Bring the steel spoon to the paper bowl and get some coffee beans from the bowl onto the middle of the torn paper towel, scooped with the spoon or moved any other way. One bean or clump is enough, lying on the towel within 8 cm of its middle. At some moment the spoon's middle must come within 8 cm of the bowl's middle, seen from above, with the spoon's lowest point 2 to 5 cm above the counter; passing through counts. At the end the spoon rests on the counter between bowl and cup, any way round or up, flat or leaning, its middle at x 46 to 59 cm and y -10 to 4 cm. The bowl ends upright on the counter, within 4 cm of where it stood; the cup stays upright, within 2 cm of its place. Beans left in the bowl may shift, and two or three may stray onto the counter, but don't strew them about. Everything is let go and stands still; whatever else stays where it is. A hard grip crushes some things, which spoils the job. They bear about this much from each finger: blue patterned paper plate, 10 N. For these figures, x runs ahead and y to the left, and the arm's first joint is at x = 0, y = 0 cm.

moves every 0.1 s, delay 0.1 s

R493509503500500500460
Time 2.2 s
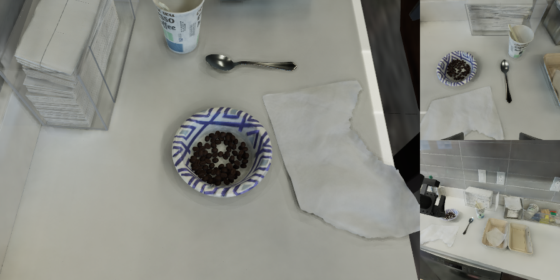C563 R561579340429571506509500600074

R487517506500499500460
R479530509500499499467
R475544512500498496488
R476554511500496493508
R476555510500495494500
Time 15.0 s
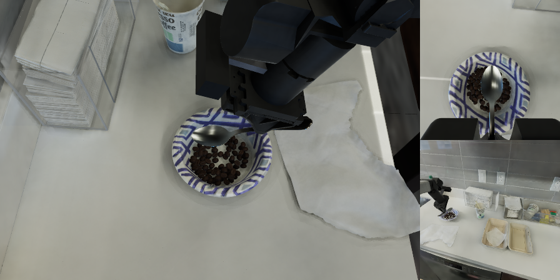C563 R518613312459591501500499600006

R506493543501499496494
R507500551501499495494
R504499548500497498494
R503501543499495500494
R504504539498492502494
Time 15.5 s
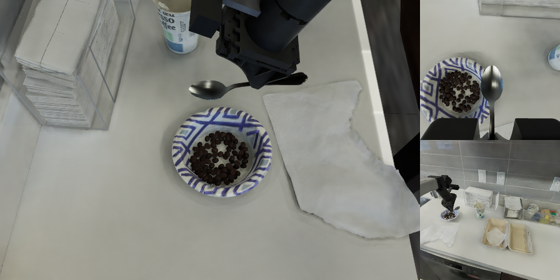C563 R518610330461592506505496600006

R501502536497491506494
R495501534496489515494
R488499532496486524494
R483501528495484530494
R475501525495483534494
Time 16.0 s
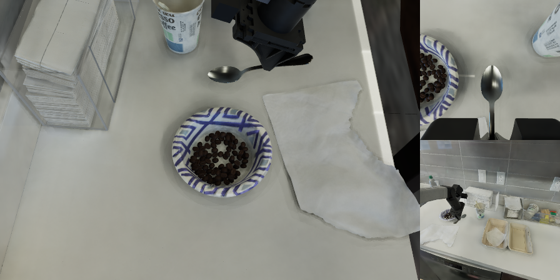C563 R525621345462593502500498600006

R470503520496483534494
R470501515497484532494
R472492508498487527494
R475488501499489522494
R477487498499491518494
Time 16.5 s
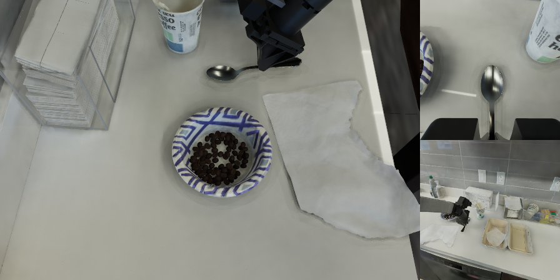C563 R524632353444582493490502599006

R483493498500493515494
R490497498500494511494
R495502499500495508494
R496503499499496506494
R496504499499496505494
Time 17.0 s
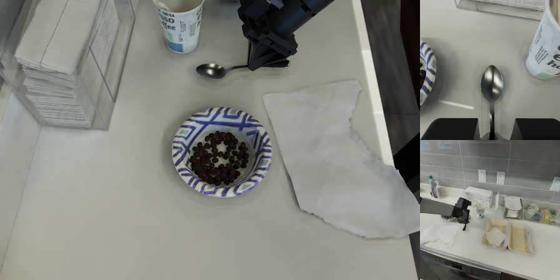C563 R519632353436576491486500599006

R498507499499496504494
R500511499499496503494
R501513498499496503494
R502513498499496502494
R502510498499496502494
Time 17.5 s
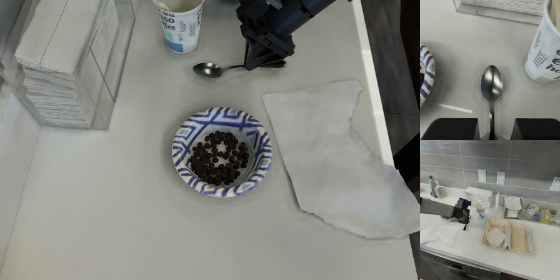C563 R518633354434575492486499599006

R501507498499496502494
R501506498499496503494
R501506498499496502494
R501506498499496502494
R501505499499497502494
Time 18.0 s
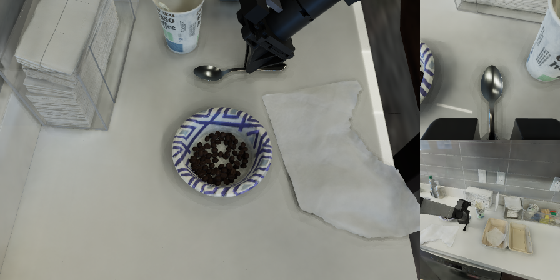C563 R518634353434574491485499599006

R500503500
hold
hold
hold
hold
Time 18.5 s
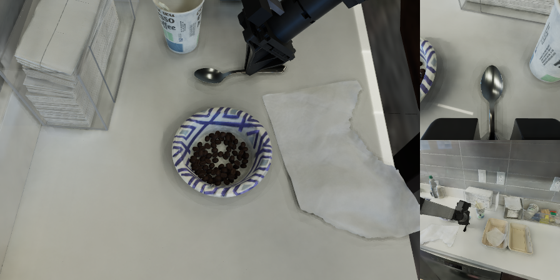C563 R518635353432573489483500599006

hold
hold
R501500500500500499514
R501500500500500499514
R501500500500500499513
hold
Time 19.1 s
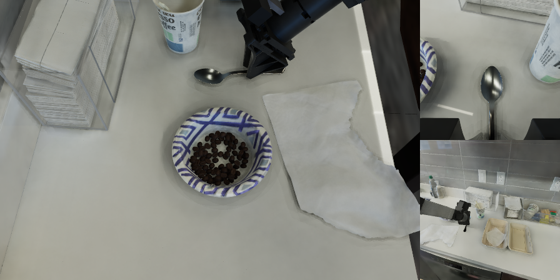C563 R518635353432573489483500599021

R501494500
R501489500
R501474499
R500458499
R497444490501501498500
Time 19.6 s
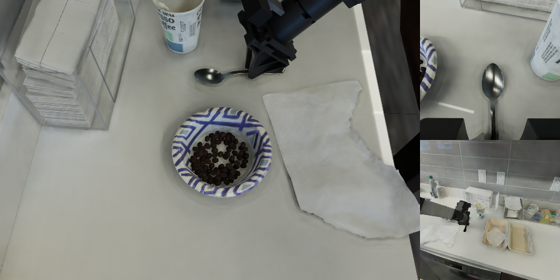C563 R520635353435575488483501599019

R494433481502502498500
R495440468503504496500
R499455456503505493500
R505473457503506490500
R509484460503508488500
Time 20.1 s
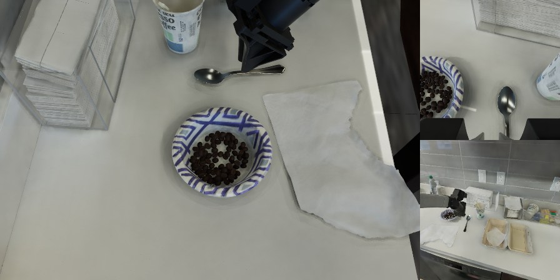C563 R515620343437577487481500598019

R508490465503510487500
R506496465504511485500
R506503461504511484500
R509505460504511483500
R512504465504511484500
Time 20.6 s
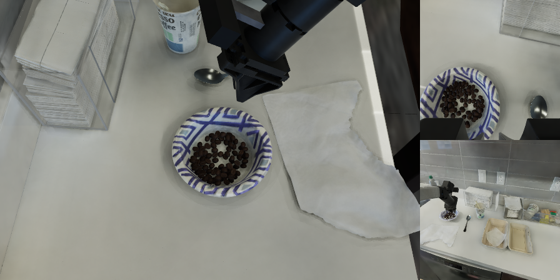C563 R512616325446583491485501599019

R512502481504510488500
R510505489504509490500
R507508493504508492500
R501510492503507493500
R501509491503506494500
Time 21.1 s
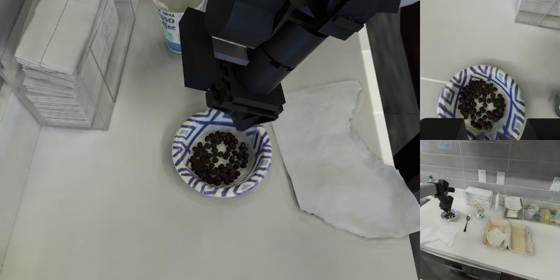C563 R512619316455589495490501600019

R503505490503504495500
R503503492503504497500
R502502495503504498500
R499503497503504499500
R498504498503503499500
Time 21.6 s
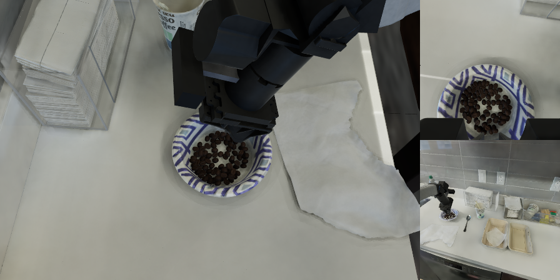C563 R511623314459591496492501600019

R498505497503503499500
R498503497502503499500
R499499497502503500500
R500497497502503500500
R501495497502503500500
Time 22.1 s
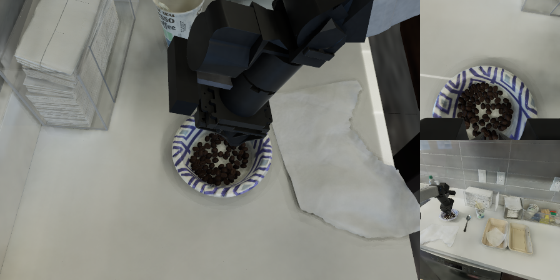C563 R510626314460592496493501600019

R501495498502503500500
R501495498502503500500
R501496498502502500500
R501498498
hold
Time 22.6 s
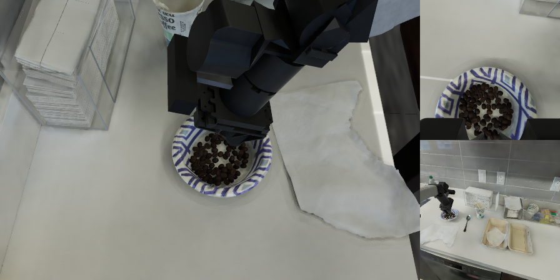C563 R510624313459591498494500600019

hold
R501502502
R500502501
hold
hold
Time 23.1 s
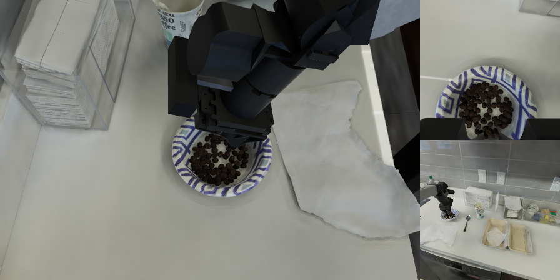C563 R510625313460592499495499600019

hold
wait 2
R494502499
R489506498
R486511497
R488515498
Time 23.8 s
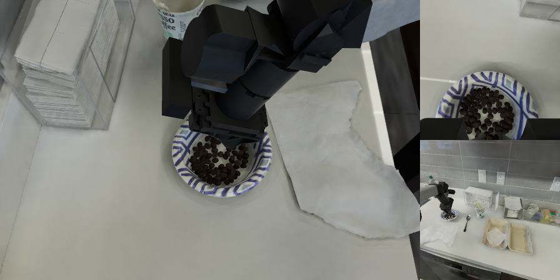C563 R507625313459591499495499600019

R494517499
R498516500
R501511500
R500509500
R500510500
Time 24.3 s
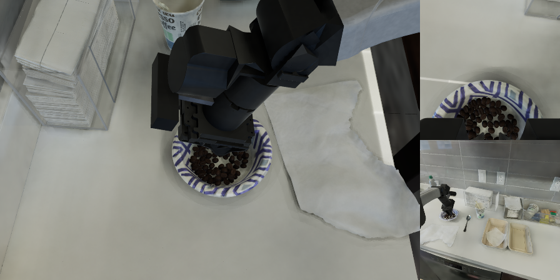C563 R505631312460592499495499600019

R500510500
R500513500
R499514500
R499515500
R498515500
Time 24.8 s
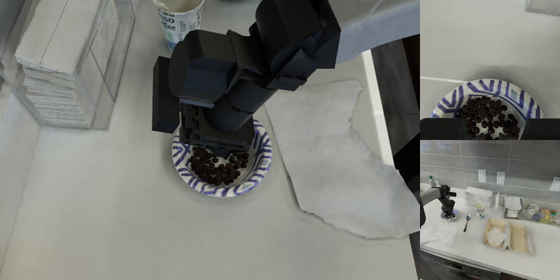C563 R505633312461592499495499600019

R499513500
R498509500
R498508500
R498507500
R498507500
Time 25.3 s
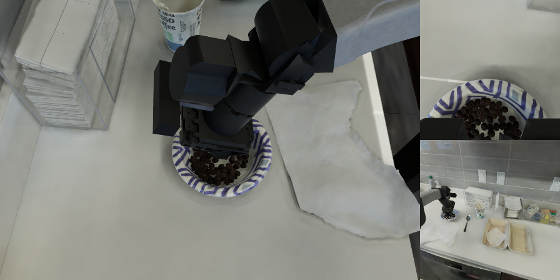C563 R505634312461592499495499600019

R499507500
R499506500
R499504500
hold
hold
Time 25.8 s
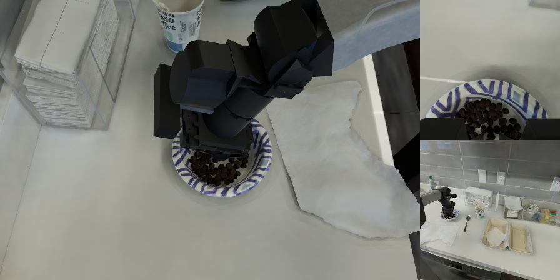C563 R505636312460592499495499600019

R501501500500500501495
R502501500500500500495
R502500500500500500491
R503500502501500499494
R504500501501500499495
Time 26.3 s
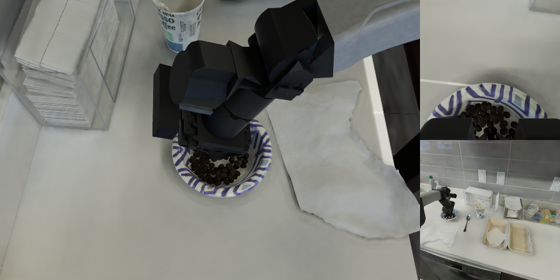C563 R504636312458591499495499600008

R505500501501500498495
R504500502501500498495
R504500502501500498495
R505494502501500498505
R506488502
R508475502
R509461502
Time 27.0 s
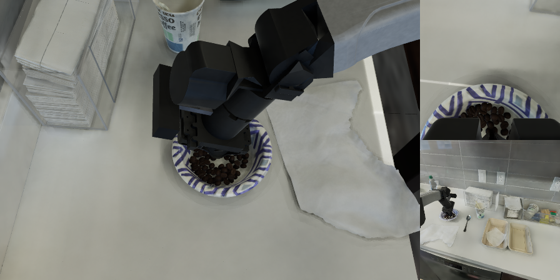C563 R504636312459591499495499600005

R516446503
R517432502
R528432503500500503500
R535434503500500504500
R529448501500500504500
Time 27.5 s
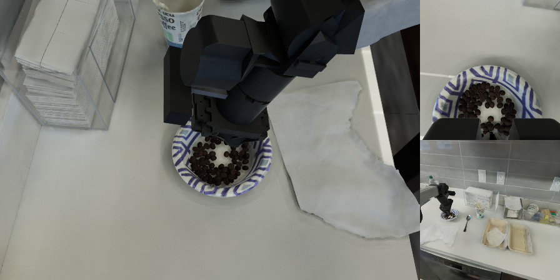C563 R512626313464593500495499600005

R516461498499500506500
R507473496499500505500
R506479496499500505500
R502476496499500506500
R499472495498500507500
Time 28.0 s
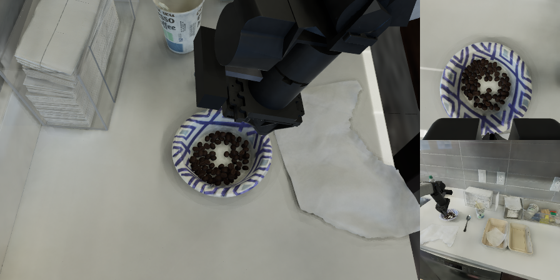C563 R521620314466594500495498600005

R493469494498500509500
R492468494498500509500
R493470494498500509500
R493471494498500509500
R493473495498500508500
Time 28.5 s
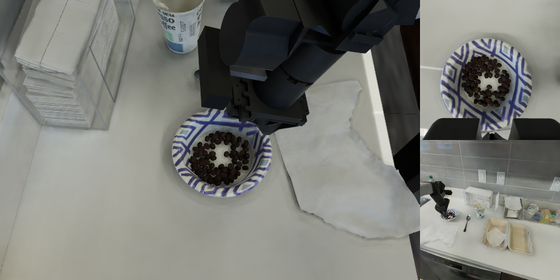C563 R522619314465594500494498600005

R494482496499501506500
R496495499
R498503500
R499505501
R499504500
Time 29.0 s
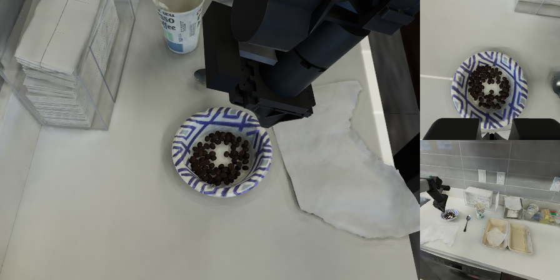C563 R520612313459591499495499600005

R500504500
R500504500
R500504500
R500504500
R500504500
R500504500
R500504500
R500504500
R500504500
R500503500
R500503500
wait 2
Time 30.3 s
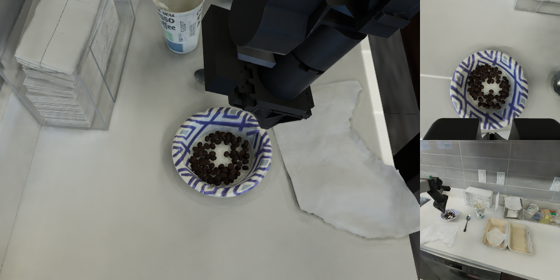C563 R520613313459591500495498600005

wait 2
R509498500
R519498501
R534499501
R545492501
R533481500498500505500
R527481499498500509500
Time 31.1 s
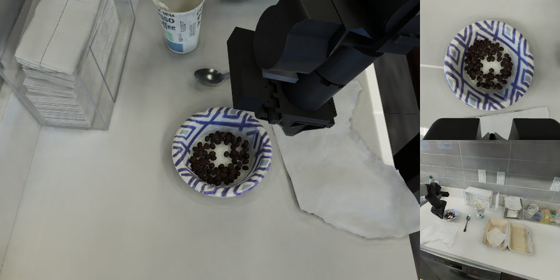C563 R532619313466594501495497600005

R526490500498500510500
R530499501498500507500
R530509501498501506500
R523512501498501508500
R519510501498501508500
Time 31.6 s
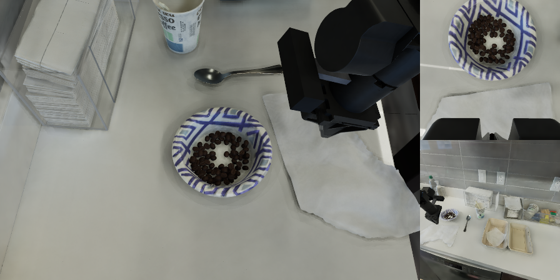C563 R545621313463593500494498600005

R511509500498501508500
R503506499498501508500
R501505499498501508500
R501501499498500506500
R502500499499500506500
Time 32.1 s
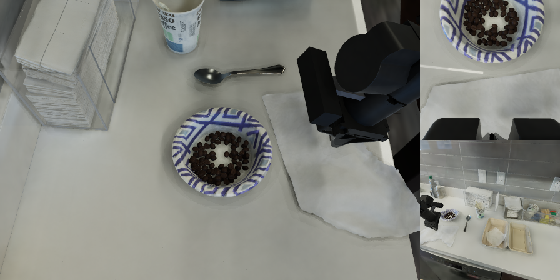C563 R550629313460592500495498600005

R501499499499500505500
R502501500499500504500
R503500501499500503500
R504502501
R505505501
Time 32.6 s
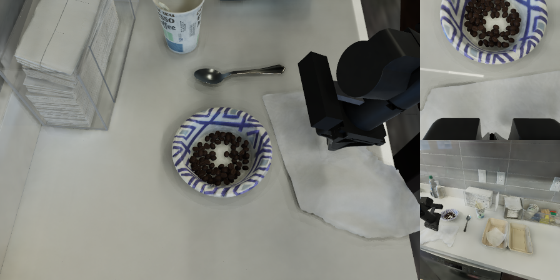C563 R549631313457590499495498600005

R506506502
R505504502
R506503502
R506502502
R507503502
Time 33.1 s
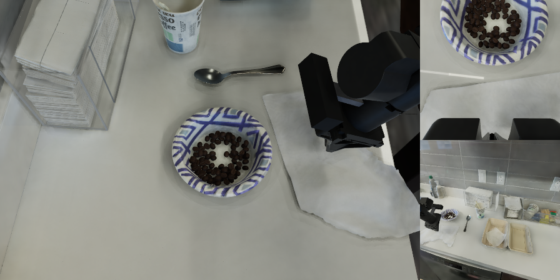C563 R549632313456590499495498600005

R508503502
R508503502
R507502502
R503498501
R500495500
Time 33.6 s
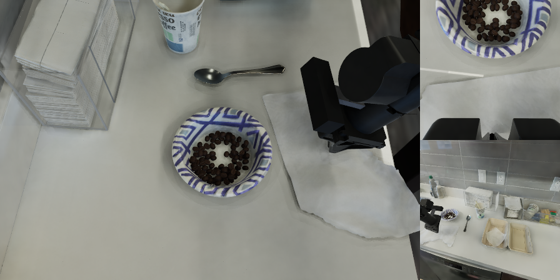C563 R551634313457590499495498600005

R498494499
R498494499
R498495500
R499497500
hold
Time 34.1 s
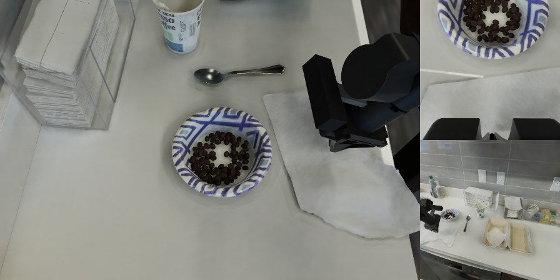C563 R551633313456590499495498600005

hold
hold
R500500500500500500522
R500499500500500500522
R500495500500500500515
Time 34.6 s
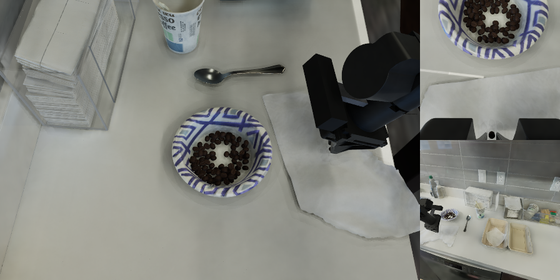C563 R550632313456590499495498600020

R500490500
R505475500
R510462501
R520450502
R526444502
